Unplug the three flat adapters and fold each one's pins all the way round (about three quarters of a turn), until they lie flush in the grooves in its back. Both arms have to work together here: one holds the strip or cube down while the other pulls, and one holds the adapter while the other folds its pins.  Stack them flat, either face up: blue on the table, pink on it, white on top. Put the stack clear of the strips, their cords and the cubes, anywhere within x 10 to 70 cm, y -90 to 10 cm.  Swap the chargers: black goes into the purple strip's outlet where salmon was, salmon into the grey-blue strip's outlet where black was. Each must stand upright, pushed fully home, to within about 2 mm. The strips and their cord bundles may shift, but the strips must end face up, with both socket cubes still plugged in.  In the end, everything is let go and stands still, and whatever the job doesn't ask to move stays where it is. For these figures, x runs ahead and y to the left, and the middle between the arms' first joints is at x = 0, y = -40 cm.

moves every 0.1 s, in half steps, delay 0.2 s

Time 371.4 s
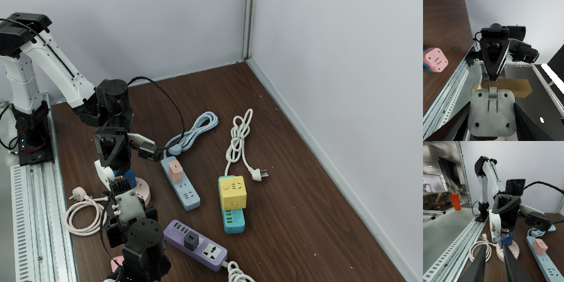C547 R450669374447502585585503553028 L448675387503504400504400497064

hold
R497498510
R491494519500502500500
R488494531
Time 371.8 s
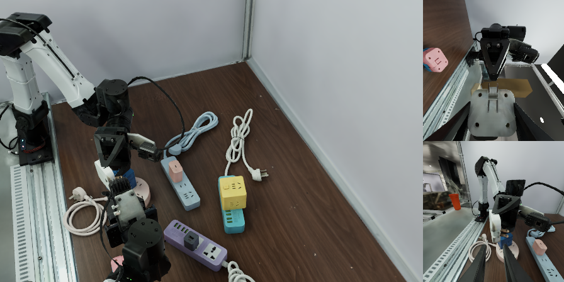C547 R450669374447502585585502553028 L448675387503504400504400497064

R490494539
R495494546
R499500550
R497506548
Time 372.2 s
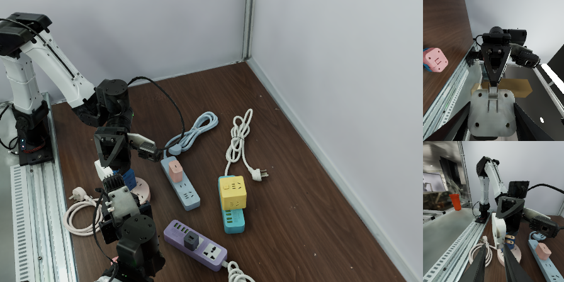C547 R447668376447501585585501553028 L448675387503504400504400497064

R495508544496504502500
R492506541496494502500
R486504539496484502500 L500498494
R486502533496482502500 L502496492
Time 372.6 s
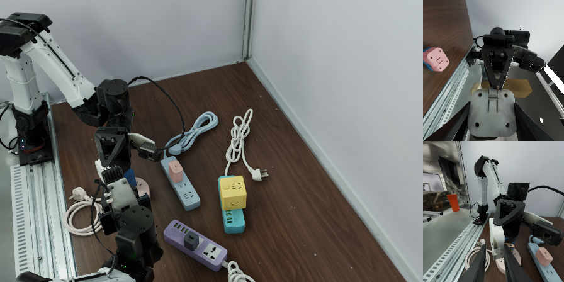C547 R446668381448501585585501552028 L448675388503504400505400496064

R480500529498474502500 L501494486
R476498530498470502500 L503492482
R476498530498472502500 L503492480
R473502522496474502500 L505492486
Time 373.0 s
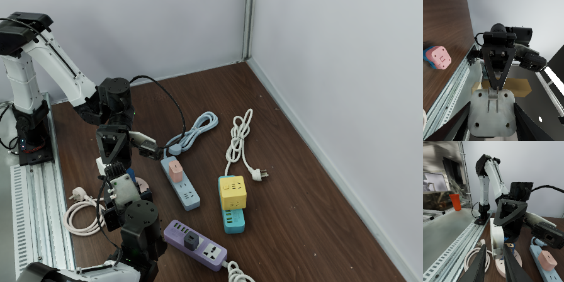C547 R446669383443501582582501557028 L448676390502504400505400496064

R473506514494476502500 L507492492
R481506513492482502500 L508490498
R487510509492486504500 L506490500
R490514507490490505500 L504490502
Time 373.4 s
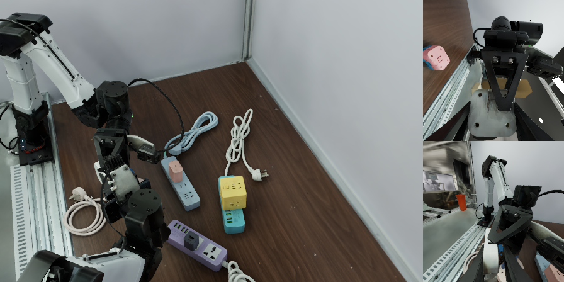C547 R444667386436500577577499564028 L447676387503504400506400496064

R492516504490490505500 L502494502
R492516504490490505500 L500494502
R490516505490490505495 L500494502
R492518504490492505495 L500496502
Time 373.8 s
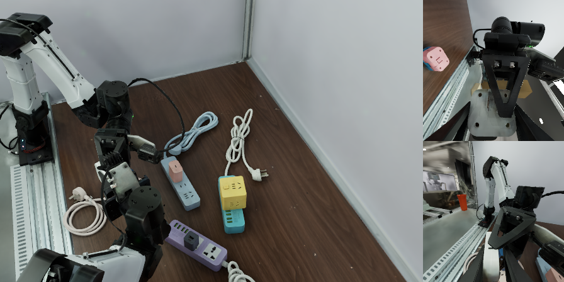C547 R443666386435500576576498565028 L448676387503504400505400496064

R494514502492494504500 L498496502
R496512500492498502500 L498496502
R498510500494498502500 L500496502
hold
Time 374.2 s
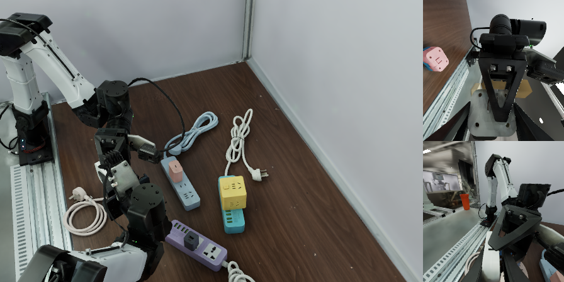C547 R442668387432501574574500568024 L448676387503504400505400496064

R502496500
R502494500
R502496500
R502496500
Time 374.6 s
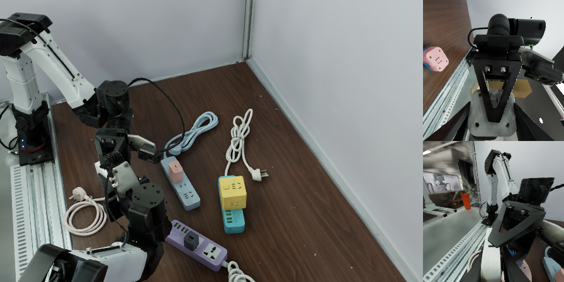C547 R442669387432502573573503568024 L448675387503504400505400496064

R502496500
R502496500502500500477
R502496500502500500476
R502496500502502500484
R502498502500502500485
R502498502500502500485
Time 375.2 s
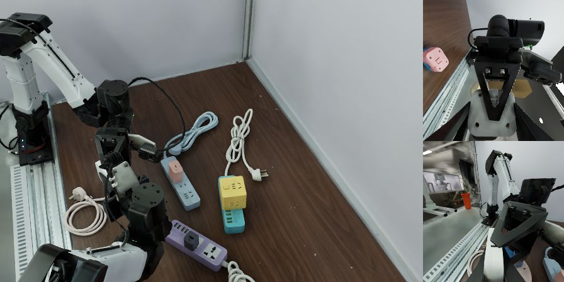C547 R442669387431502573573502569016 L448675387503504400505400496064

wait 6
R502498500500502502514
R502498500500502502508
R500498500500502502507
hold
hold
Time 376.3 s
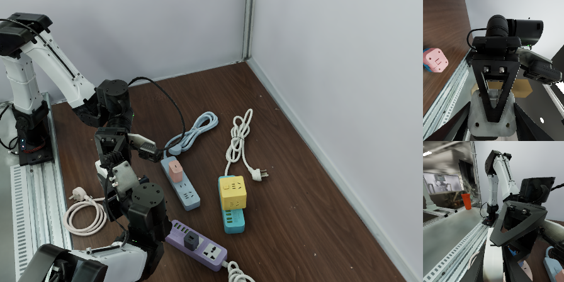C547 R442669387431502573573504569025 L448675387503504400504400496064

hold
hold
R507502492
R513504483502502498500
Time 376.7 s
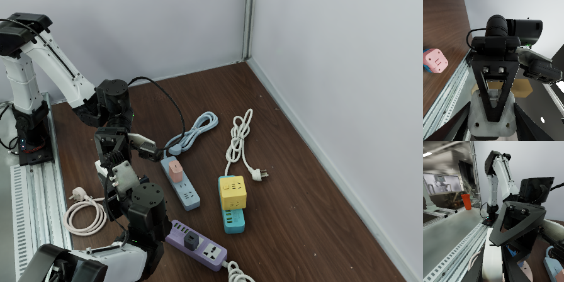C547 R442668387432502573573504568024 L448675387503504400503400497064

R517506479
R517508475500502498500
R518504473
R516500473502502498500
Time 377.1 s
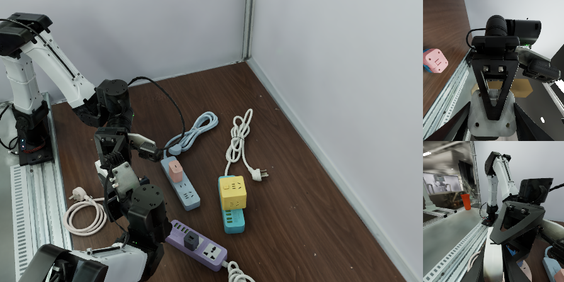C547 R443669386432501574574503568024 L448675387503504400503400497064

R512496471
R509496475
R505496480
R501496484
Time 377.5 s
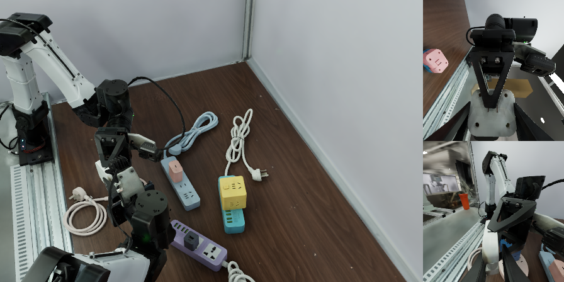C547 R445670385434502575575504566024 L448675387503504400503400496064

R501498484
R501498484
R499498486
R498496492
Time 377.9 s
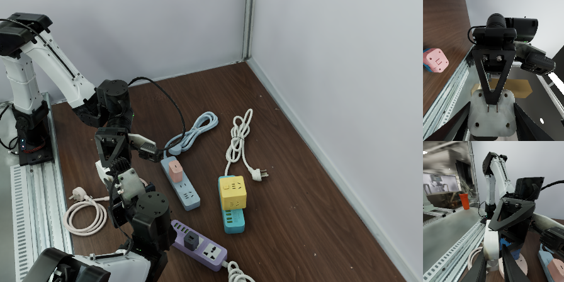C547 R446670384434502575575504566024 L448675387503504400504400496064

R498498496500500498476
R500500498500500498476
R498502498500500500484
R498504498496500502484
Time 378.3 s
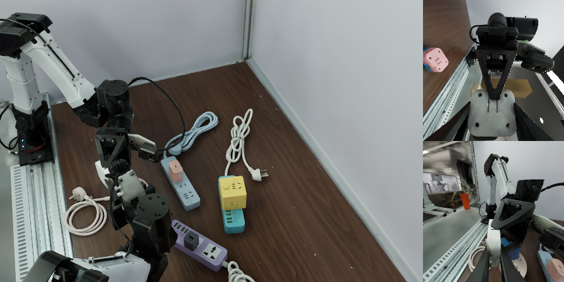C547 R446669382434501575575502566017 L448675387503504400505400496064

R498504498496490502484
R498504500496480502490
R498504498496470502490
R498504498496462502490
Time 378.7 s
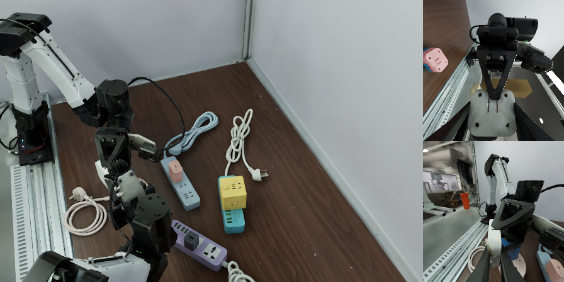C547 R446669382434501575575501566017 L448675387503504400505400496064

R494504496496458502490 L496504502
R492504496496458502490 L494502502
R490504495496464502490 L490504501
R488504493494472502490 L490504499
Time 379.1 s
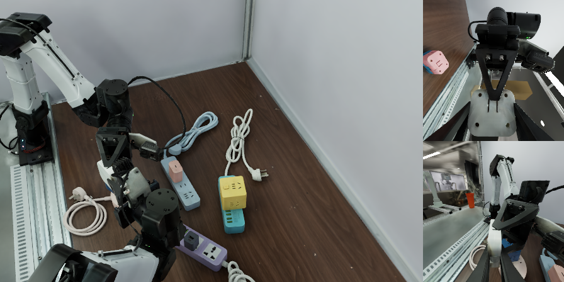C547 R447669382427501568568500574017 L449675387506504400505400496064

R488504493494478504490 L488504499
R488504493494480502490 L490504499
R488506493494480502490 L490504499
R488506493494482502490 L490504499
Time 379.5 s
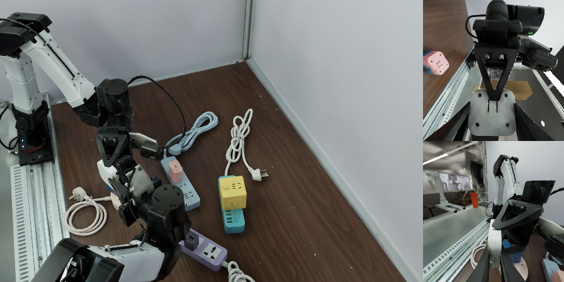C547 R447668382423501564564500577017 L450675387506504400504400497064

R490506493496484502490 L492504498
R492506493496488502490 L494504498
R494506492496490502490 L494504498
R494506492496492502490 L496504498
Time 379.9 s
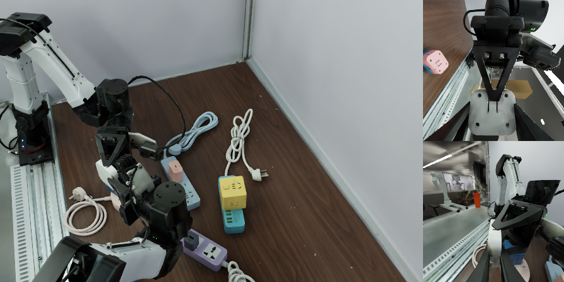C547 R447668382420501560560500580017 L449675387505504400504400497064

R496506492496494502490 L498504498
R496504492 L498504500
R498504494
R496504496
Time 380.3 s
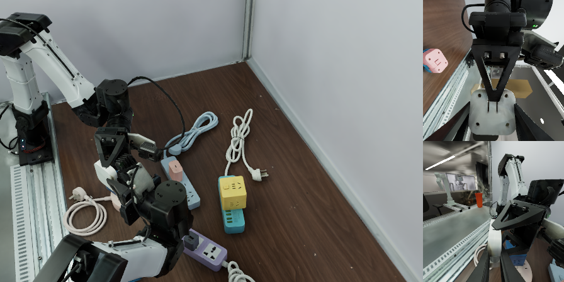C547 R447668382418501558558501582017 L448675387504504400504400497064

R498504496
R496504496
R498504496 L500504502
R498504496 L500504502
R498504496 L500504502
R498504496 L500504502
R498504496498498502524 L500504502
R498504496498500502524 L500504502
R498504496498500502522 L500504502
R509502511502512500500 L516504503500490502490
R528502502504528500500 L522502503500486502490
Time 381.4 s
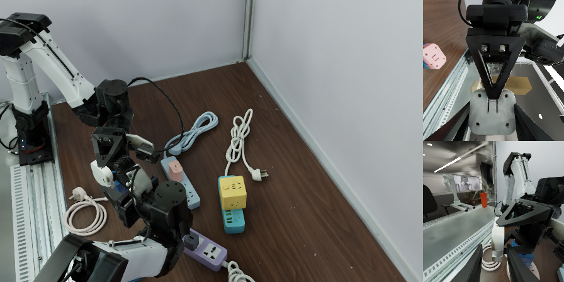C547 R445669379414501552552504586039 L446675387498503400504400496064

R543502487502540500500 L522502503500486502490
R556502469500554500500 L522508497507488490490
R570484460504564496500 L520516493515494477490
R572474466501566490500 L515522489520500467490
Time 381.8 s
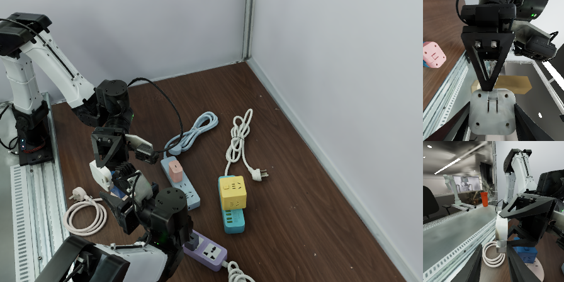C547 R446672376416501555555508583039 L446675387499504400504400496064

R571482474493566490500 L511514483523504455490
R573500480484564493505 L507508482525508448490
R573518478474564496505 L501510480527510446490
R575530473470564498506 L497512478527512446490
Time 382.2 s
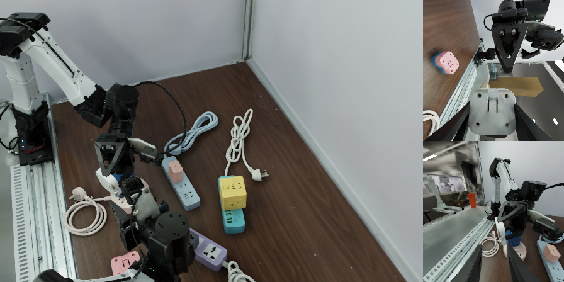C547 R454667369432503573573506568040 L449680386501513401493401487064

R574534469466566498500 L495516480529512448490
R572536466466564496500 L495516482529512448490
R572538464466564496500 L497516482529512446490
R574538461464562496505 L499514482529514446490
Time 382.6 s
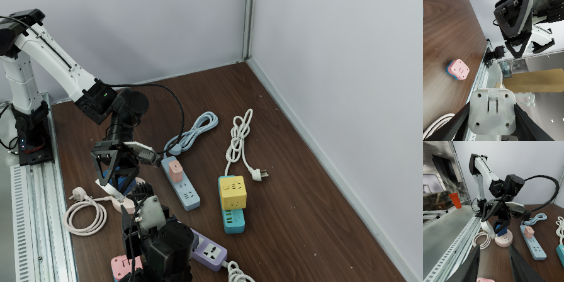C547 R462666365452511587587512547046 L450683384501526404471408475064

R576542457464564496505 L499514482529514446490
R575542455462562496505 L503514482529514448490
R575540453464562494500 L503516482527512448490
R577538451464562494500 L505518480527512448490
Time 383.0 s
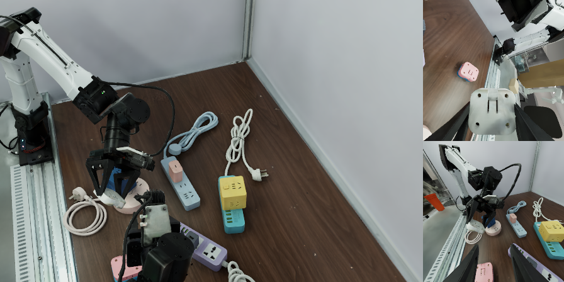C547 R470668361473523594596518523050 L449687382503540408449421465064

R579532449463562492500 L507516480527512448490
R579524447463562490506 L511514479527512448490
R581516447465562490506 L515510479527512446490
R583506447467562488506 L515510479527512448490
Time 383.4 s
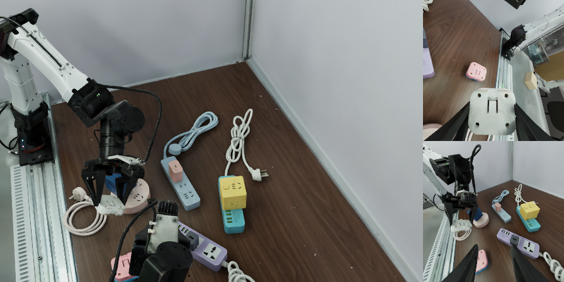C547 R478673356495537593598521497053 L448691380507551414432440458064

R585500445467562488500 L515512477527512448490
R585498441467562490500 L517512477527512448490
R584496439467564490500 L519512477527510448490
R580494439469562490500 L521514475525510450490
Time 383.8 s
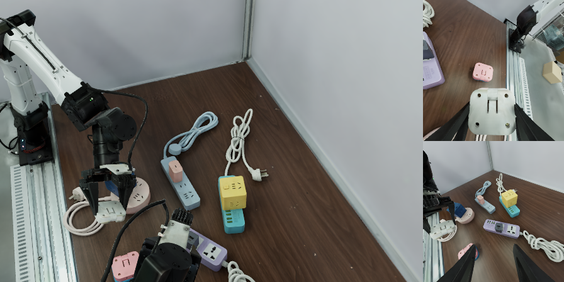C547 R487676351515551585594518473059 L448694378514560421418462457064

R573494441471556488500 L522512473523508455490
R565494446475550487500 L524510472518506459490
R555494455479542489500 L526504470510504469490
R548492461483534489500 L528496470503502476490
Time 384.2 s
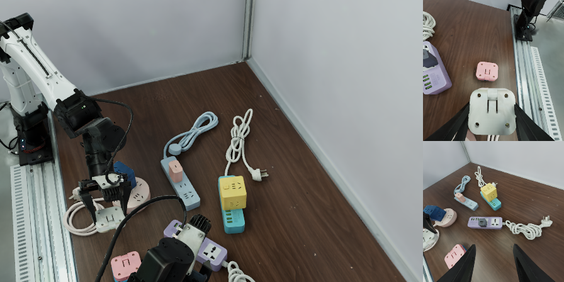C547 R495677345533561573586513450059 L448698376522567429410485458064

R544490467485528489500 L526494468499502482490
R540486471487526489500 L524490466497502486490
R539484476489524489500 L522486463495502486490
R537482476489524489500 L522484461493502488490
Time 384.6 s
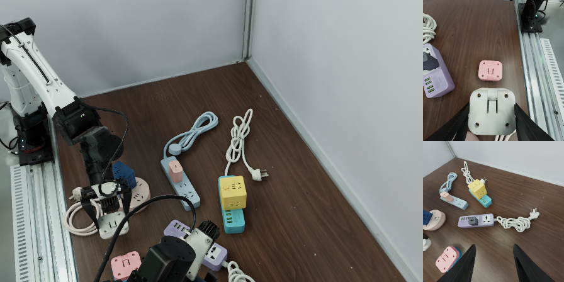C547 R499679341540565565580510441059 L449702374526570433409494459064

R535482478489522489500 L522480463493502488490
R531482480491518487500 L520476467491500489490
R529482482493516486500 L518472471491500489490
R525482482493514486500 L516470473491500491490
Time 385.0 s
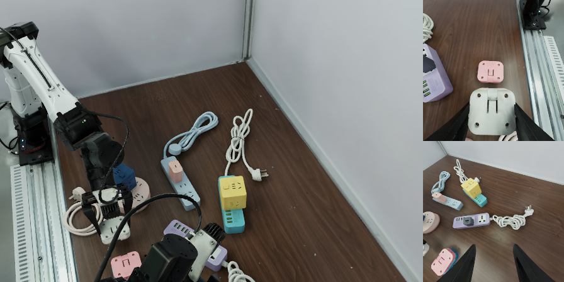C547 R501679340543567560577508436059 L450704373526571434409496460064

R525482484495512488500 L515472475491502491490
R523482485495512488500 L513474475492502493490
R523480485495512488500 L513476477494502492490
R519482489495510488500 L509484483496500494490
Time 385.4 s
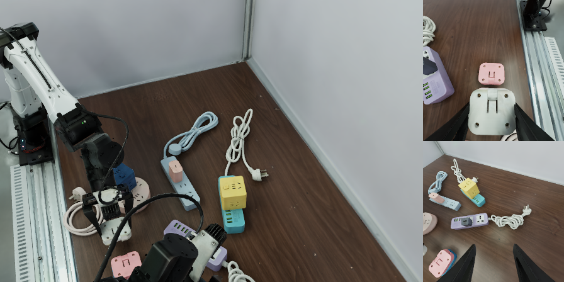C547 R502679339544567559576507435059 L451703371528569433409498460064

R517484491495508490500 L504492492
R511490491498506494500
R506496494 L500504504
L500504504
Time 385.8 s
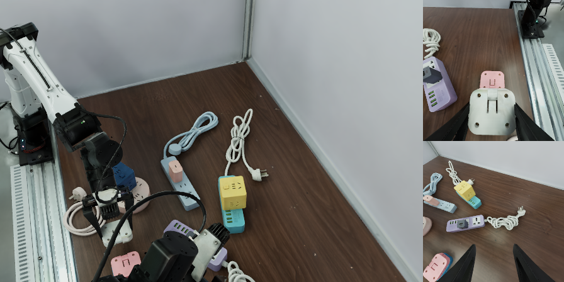C547 R504677338549567556573503432059 L452700369529566431408500460064

L500504504
L498504502
L498504502
L498502502
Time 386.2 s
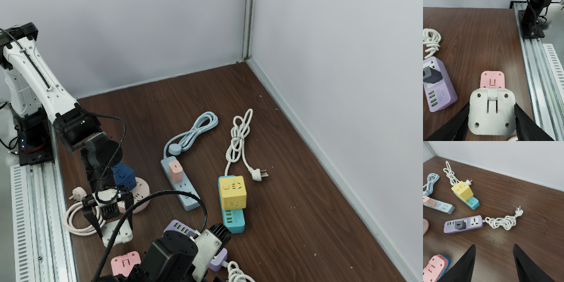C547 R505677338551566555572502431059 L452700369530567432408500460064

L498504502
L498502502
L498504502
L498504502
L498502502
hold
L498502502
L498502500
L498502500
L498502502
L505512484504500504490
L514520467508500506490
L523528449514500507490
L526526440514500507490
L519516455512500505490
L516516467508500504490
L511516477506498502490
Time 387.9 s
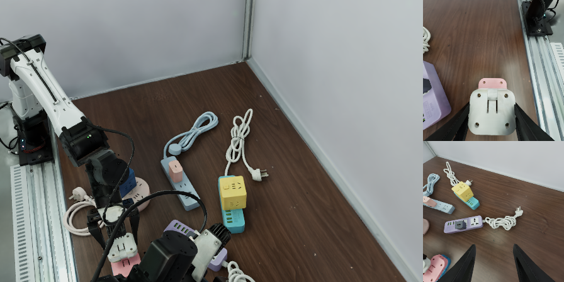C547 R505677338551566555572502431059 L455705361527571435408499461064

L511512479
L507506486
L503496490
L506488494
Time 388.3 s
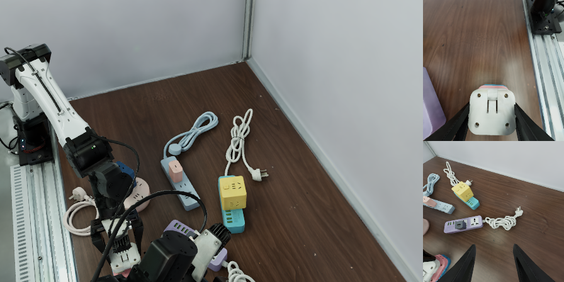C547 R505677338551566555572502431059 L457709357526574438408499461064

L506488494
L506494494
L504504494
L502510496
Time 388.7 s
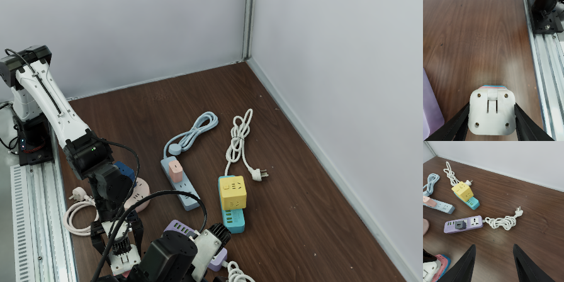C547 R505677338551566555572502431059 L457709357526574438408500460064

L500516498
L500518498
L500514496
L500518496
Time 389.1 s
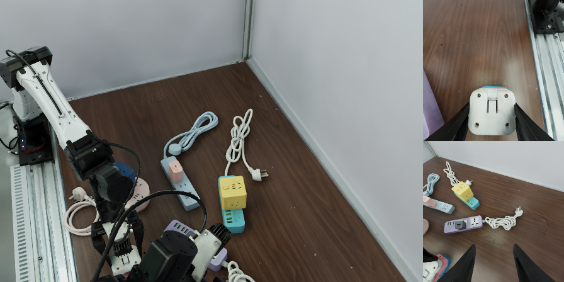C547 R505677338551566555572502431059 L457709357526574438408499460064

L498524498
L498524500
L496522502
L494520504
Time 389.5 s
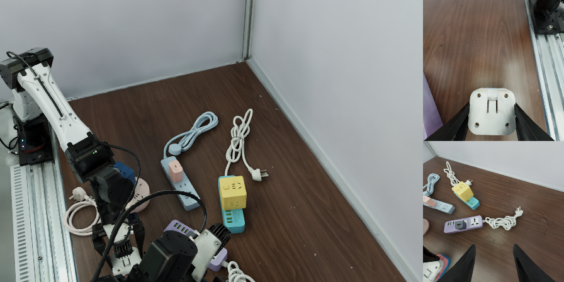C547 R505677338551566555572502431059 L458710356527573438408500460064

L494518504
L494518506
L494518506
L494516506
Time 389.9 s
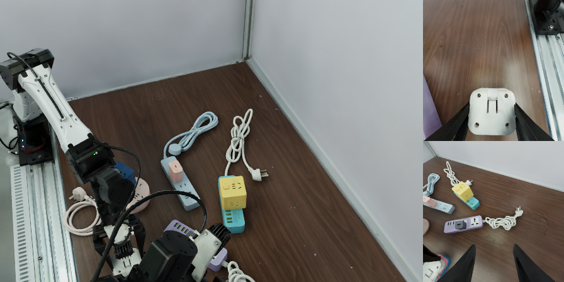C547 R505677338551566555572502431059 L458711356527573437408500460064

L496510502
L496510504
L494510504
L494510504
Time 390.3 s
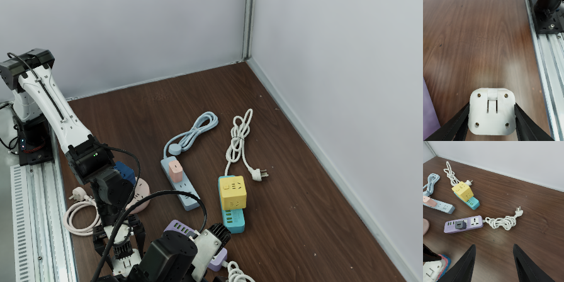C547 R505677338551566555572502431059 L458711356528572437408500460064

L494510504
L494510504
L494510504
L494510504
L494510504
L494510504
L494510504
L494508504
L494510504
L494508504
L496508504
L496508504
L494508504
L496508504
L496508504
L502492496498500498520
L507474490492500494520
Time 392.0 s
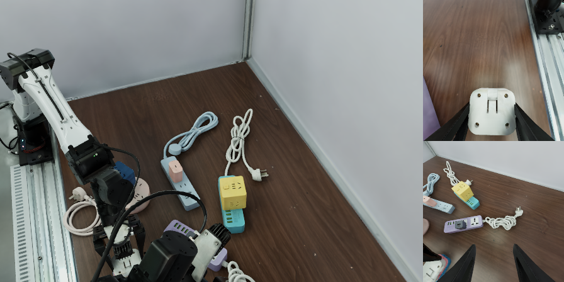C547 R505677338551566555572502431059 L458711356528572437408501460064

L513454481485500491519
L530420464475500481500
L536384468470500476500
L533364476470502476500
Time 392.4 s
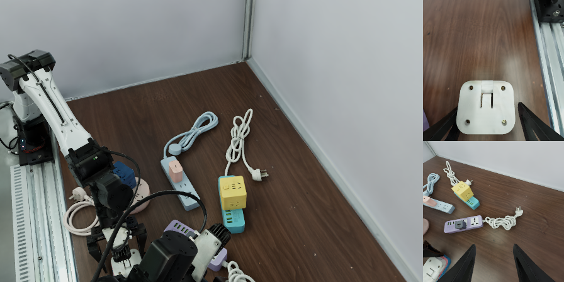C547 R505677338551566555572502431059 L456716357525576440408498460082

L526332492470502476500
L526334492470502476500
L525346486471502478500
L522344499473502480500
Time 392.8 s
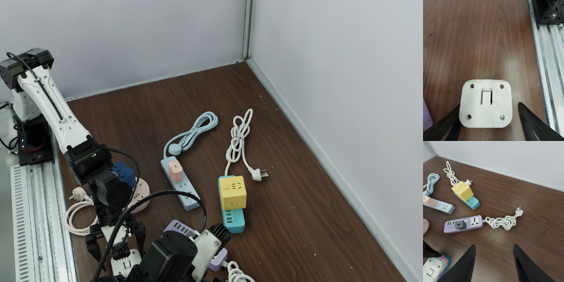C547 R505677338551566555572502431059 L455712358525576439408498460082

L517342517477502481500
L519348513477500481500
L526352502475500478500
L522342505474502476500
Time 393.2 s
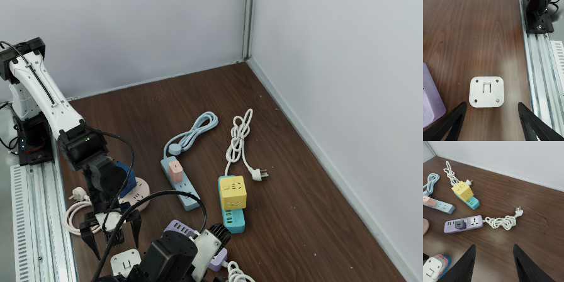C547 R505677338551566555572502431059 L453704361525575439408497460082

L518350507477504479500
L522356503477504477500
L530358492472502474500
L529356490472502474500
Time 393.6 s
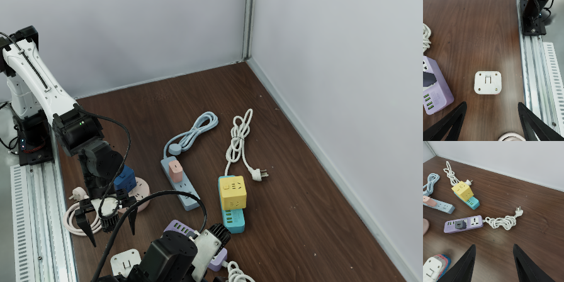C547 R505677338551566555572502431059 L452697365524576439409497460082

L529370488472504476500
L531372486472502476500
L535374482472502472500
L535376480472502472500
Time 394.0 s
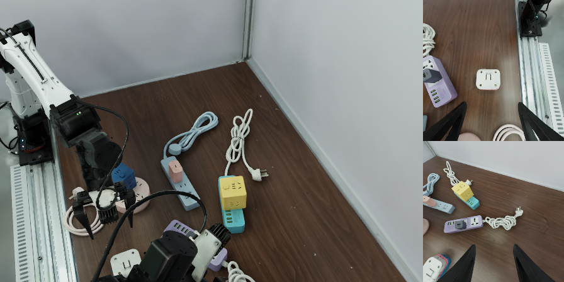C547 R505677338551566555572502431059 L451694366523576440409496460082

L537378480472502472500
L537378480470502472500
L535386480472502474500
L525414484479502479500
